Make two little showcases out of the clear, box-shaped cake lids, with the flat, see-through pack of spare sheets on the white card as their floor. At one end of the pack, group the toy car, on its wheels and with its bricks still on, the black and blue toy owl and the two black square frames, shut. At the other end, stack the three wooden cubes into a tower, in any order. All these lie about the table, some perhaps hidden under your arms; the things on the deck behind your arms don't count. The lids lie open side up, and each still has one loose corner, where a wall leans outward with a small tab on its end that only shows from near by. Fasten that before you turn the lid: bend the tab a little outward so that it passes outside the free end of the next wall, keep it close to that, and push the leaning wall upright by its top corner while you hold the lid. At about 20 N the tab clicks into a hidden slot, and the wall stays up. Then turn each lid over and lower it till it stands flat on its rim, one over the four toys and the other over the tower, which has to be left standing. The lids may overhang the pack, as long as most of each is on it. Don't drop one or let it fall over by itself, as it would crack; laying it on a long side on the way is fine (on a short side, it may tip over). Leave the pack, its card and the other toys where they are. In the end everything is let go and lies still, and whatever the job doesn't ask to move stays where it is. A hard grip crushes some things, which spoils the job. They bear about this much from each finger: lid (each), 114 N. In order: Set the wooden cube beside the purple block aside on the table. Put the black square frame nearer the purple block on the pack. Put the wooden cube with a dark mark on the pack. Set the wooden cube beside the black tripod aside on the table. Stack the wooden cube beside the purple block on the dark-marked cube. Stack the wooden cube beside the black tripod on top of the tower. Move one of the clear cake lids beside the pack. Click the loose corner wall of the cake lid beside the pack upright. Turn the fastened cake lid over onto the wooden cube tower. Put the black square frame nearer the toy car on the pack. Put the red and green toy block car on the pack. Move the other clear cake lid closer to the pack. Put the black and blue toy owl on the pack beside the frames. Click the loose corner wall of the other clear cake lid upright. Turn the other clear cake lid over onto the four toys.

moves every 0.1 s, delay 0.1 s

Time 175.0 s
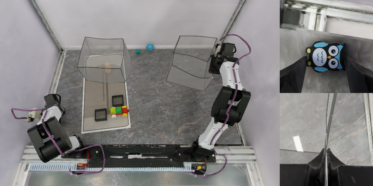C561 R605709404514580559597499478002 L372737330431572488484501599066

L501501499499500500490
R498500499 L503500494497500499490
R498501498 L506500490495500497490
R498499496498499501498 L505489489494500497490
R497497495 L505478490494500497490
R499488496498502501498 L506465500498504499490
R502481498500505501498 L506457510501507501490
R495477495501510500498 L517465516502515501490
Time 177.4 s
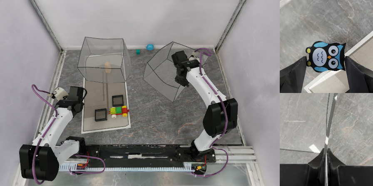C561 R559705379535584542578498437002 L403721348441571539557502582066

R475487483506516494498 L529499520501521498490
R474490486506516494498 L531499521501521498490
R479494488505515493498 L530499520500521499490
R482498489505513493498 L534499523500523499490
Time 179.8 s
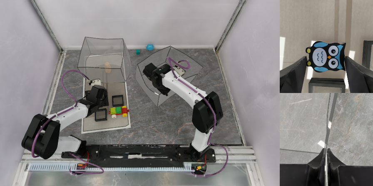C561 R538709371548578539563500423002 L438734368488572568599502515066

R501498500 L507506502501503498490
R499498499 L507505501501503498490
R498498499 L507503502501503498490
R496499498 L507502502501503498490
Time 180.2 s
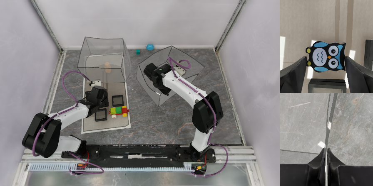C561 R540709371549578539563499422002 L438735368488572568599502515066

R496499498 L506502502501503498490
R496499499 L507502502501503498490
R496499499 L506502501501503498490
R496499499 L504502501
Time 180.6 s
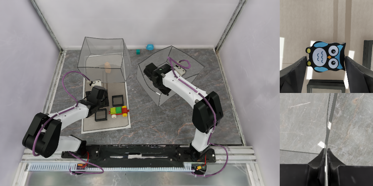C561 R540709371549578539563499422002 L439735369489572569599501514066

R496499499 L502501500
R497499499
R497499499
R497499499
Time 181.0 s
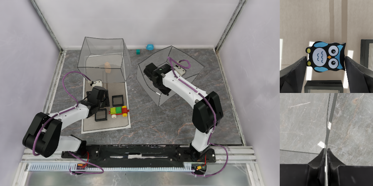C561 R540709371549578539563499423002 L440735369492572569599500512066

R497499499
R497500499
R497500499
R497500500
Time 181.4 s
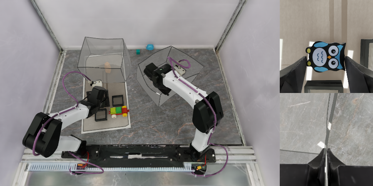C561 R539709371549578539564498423002 L440735369492572569599500512066

R498500500
hold
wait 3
R500500499499501500536 L499500500500500500514
R502500497499501499536 L500500500500500500514
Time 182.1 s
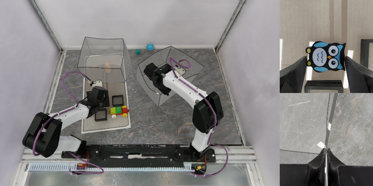C561 R539709371548578539564498423005 L440735369492572569599500512066

R505495494497501498530 L500500500500500500513
R508491492496501496500
R505479497498499497500 L499500497498500501500
R502470501500497497500 L498500495497500502500
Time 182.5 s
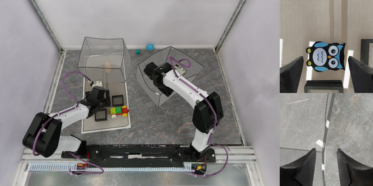C561 R539706370548580537564497423037 L440736369492572569599500512079

R500466505502492498500 L497496493496500502500
R499465506502488498500 L496490493496500502500
R504473501502482497500 L497480496497500501500
R507477498503478497500 L499470499
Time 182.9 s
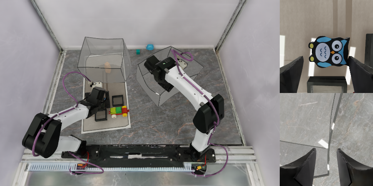C561 R538695372544579543569502427037 L439736366490575566599503512079

R510484494503474497500 L506461504500502500500
R510491494503472497500 L510457504500503499500
R508497497503473497500 L520458504500507499500
R507501500503474497500 L528461503499511499500
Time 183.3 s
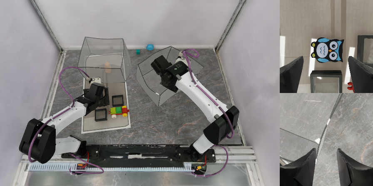C561 R541688367532578554584503446037 L440726367491574567599502511079

R504503504503479497500 L528469500499511499500
R503503505503480498500 L532473501498512499500
R502502505503481498500 L535476501498513499500
R503503503503481499500 L539476502497515499500
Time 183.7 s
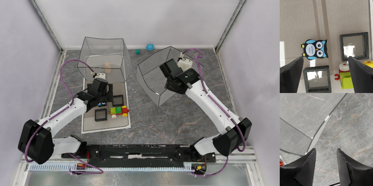C561 R544687364520577561593503464037 L449717368499574568600500500079

R503502502503480499500 L542476502497516498500
R503501502504480499500 L543476502497516498500
R502501503504480499500 L542477501497515499500
R502502503504480499500 L543477500498515499500
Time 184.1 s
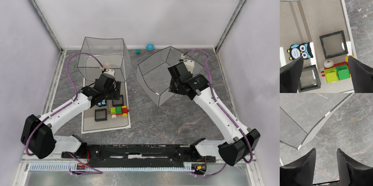C561 R546685361507575565599504484037 L463710369512575566599498483079

R501502503504479499500 L543476500498515499500
R501502503504480500500 L541477500498515498500
R501502503504479500500 L542476501498514498500
R501501503504479500500 L542476500498514498500
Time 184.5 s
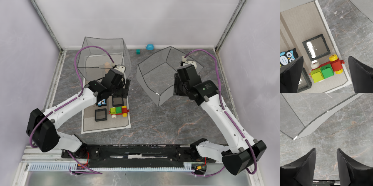C561 R548685359497574567600505499037 L474704370521575563596497471079

R500502503504479500500 L543476499498514498500
R499502502504479500500 L544476499499514499500
R499502502504479500500 L544477499500514499500
R500502502504479500500 L544479499500514499500
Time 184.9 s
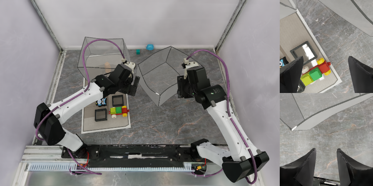C561 R551683356485573567599505516037 L486698370530575559591495459079

R500501502505479500500 L545481500500514499500
R501502501504478500500 L546483500500514499500
R500502501504478500500 L545484501501513500500
R501503500503478500500 L546487500501513500500
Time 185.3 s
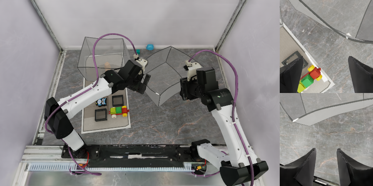C561 R553682354474570566594505533037 L500693371538574556585495448079

R500504498503477500500 L547488500501514500500
R500503497503478501500 L545490500501513500500
R501502496503477501500 L546491501502513500500
R501501495503477501500 L547492501502513500500
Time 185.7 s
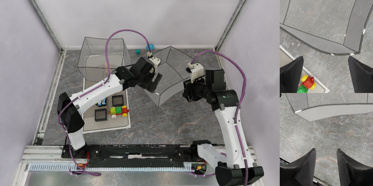C561 R556681353463569562588504548037 L514691372544573552579496438079

R501500496503477501500 L546492501502513500500
R500497497504478502500 L544493501502513500500
R499497499504480502500 L539495500502511500500
R499498500503482502500 L534495500502510500500
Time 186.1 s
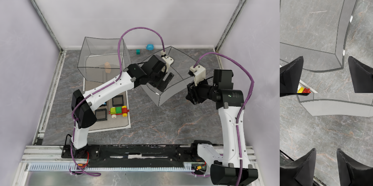C561 R558681350453568557579502562037 L527690374550571549571498430079

R498499501502484502500 L529496499502509500500
R498499503502487502500 L522496498501507500500
R500500504502489503500 L517498497500506500500
R501499505502491503500 L514500497500505500500
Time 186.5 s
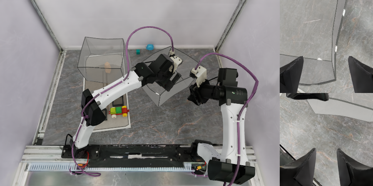C561 R559680348447567552571501571037 L535690375553570547567500425079

R502498507502492503500 L514501497500505499500
R502498508501493503500 L514502496500505499500
R502499508501493503500 L515501497500505499500
R502500508501494504500 L516499497501504498500
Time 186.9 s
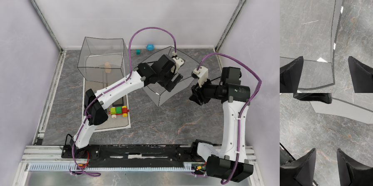C561 R560679348444566550567500574037 L537692375553571546565500424079

R502500507501494504500 L515498498501504498500
R500500507501495504500 L512497497500503498500
R498500507500496504500 L510495498500503498500
R497501507500497504500 L508494498500503498500
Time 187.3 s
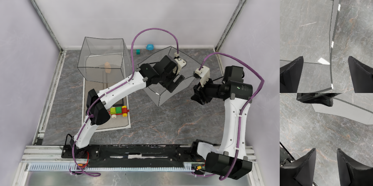C561 R562678348443566549565499576037 L540693375554571545563501423079

R498501507500497504500 L506495497500502498500
R498502507500498503500 L506496497
R498502508500498503500 L506496497
R498502507500499503500 L505496497
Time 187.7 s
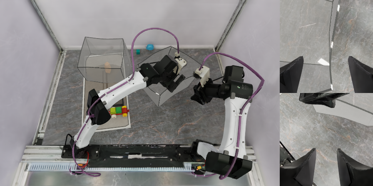C561 R561678349441565548563500577037 L540692375555571545563501422079

R499500506 L504497497
R500499504 L502499498
R500499503
hold
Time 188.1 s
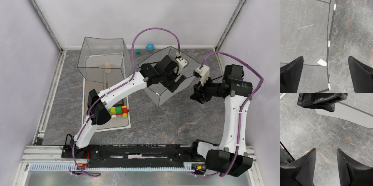C561 R561678350439564548563502578037 L542692374556570544562500421079

hold
hold
hold
R500502499
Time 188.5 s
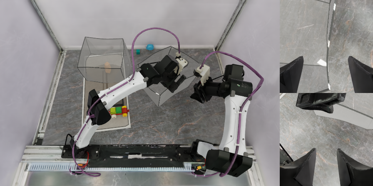C561 R561678350439563548563501578037 L542692374556570544562500421079

R500502499
R500502499
R500502499
R500502499
R500502499
R500502499
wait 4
L504510503501501499471
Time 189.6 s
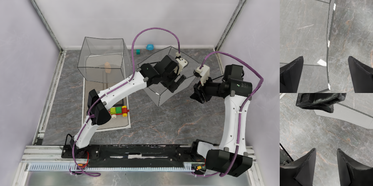C561 R561678350439563548563501578037 L542692374556570544562500421079

L508519506502502497471
L507529506502502498479
L503531503
L502517502502502498500
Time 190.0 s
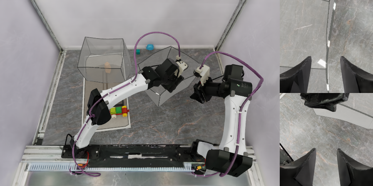C561 R561678350439563548563501578037 L543700374556571543561500421050

L503502502503502496500
L502495502503502496500
L500496501502502497500
L497500499
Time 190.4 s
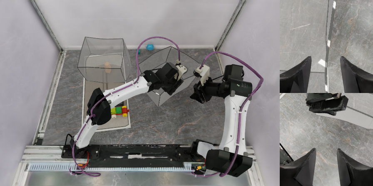C561 R561678350439563548563501578037 L544705375556571543560500420050

L496502498
L495502498
L496498499
L497495499502501498500
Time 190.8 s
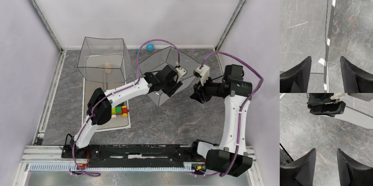C561 R561678350439563548563501578037 L543710374556572541560500420050

L497490500502501498500
L497488500502501498500
L496488499
L497488499502501498500
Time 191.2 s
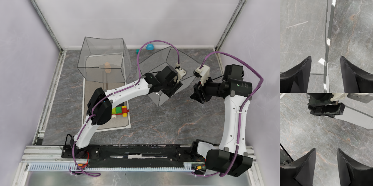C561 R561678350439563548563501578037 L543711374556572541560500420050

L496488499
L496488500
L497488500
L499490501
L499497501
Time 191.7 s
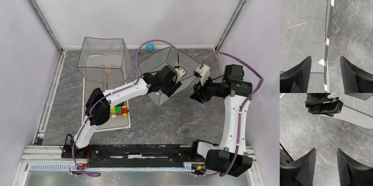C561 R561678350439564548563501578037 L543708374557570542559500419050

L499503501
L499506501
L499505501
L499505501
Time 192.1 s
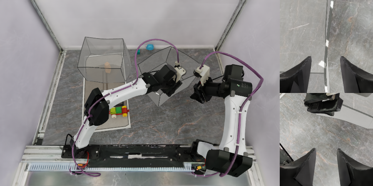C561 R561678350439564548563501578037 L543707374558570542559500419050

L499505501
L499505501
L499505501
L499505500
L500504500
L500504500
L500504500
L500504500
L500504500
L500504500
L500504500
L500504500
L500503500
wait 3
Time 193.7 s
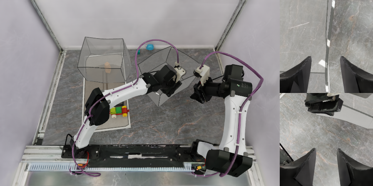C561 R561678350439564548563501578037 L543708374557570542559500419050

L501498500
L500498500500499499460
L501498500500499499460
L501498500500500499461
L500498500500500500488
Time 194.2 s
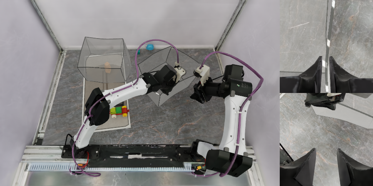C561 R561678350439564548563501578037 L543708374558570542559500419008

L500498501501499500495
L500498501
L500498501
hold
L500498501
hold
L499499500
L498500499500499501497
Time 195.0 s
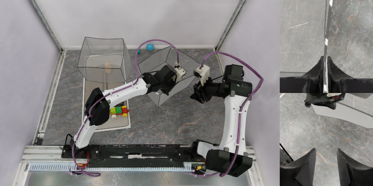C561 R561678350439564548563501578037 L543708374558570541559500419004

L497499498499500501497
L496497497498500502497
L501487495499504501497
L505478493500508499497
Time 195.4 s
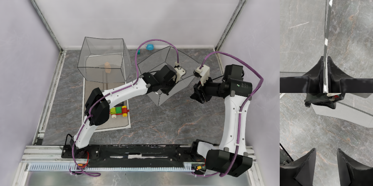C561 R561678350439564548563501578037 L542708374557571541559500419004

L499475494501516498497
L490476494502523497497
L475484494501529499497
L463484495501532498497
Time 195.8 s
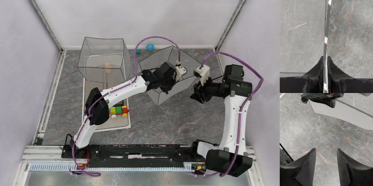C561 R561678350440564548563501578037 L541705373560572535551499414004

L457481492502534497497
L457482488501536496497
L460484484501537496497
L462486481501539496497
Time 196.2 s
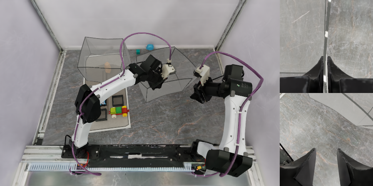C561 R561678350440564548563501578037 L527705376565574519530498405004

R499499499501498500500 L462488479500539495497
R499499499502496499500 L461488478499538495497
R499504499502493499500 L463486481499536494497
R499509499501491500500 L465484482499535493497
